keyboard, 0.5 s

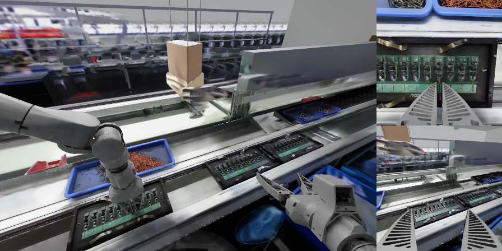R 290 409 328, 1 36 93, 100 1 -1, 119. L -207 576 314, 0 100 1, 92 -1 40, 9. Base. Camera 595, 0 54 84, 100 1 0

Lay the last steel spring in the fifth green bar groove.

L> a31 r38 w19 e16 x1
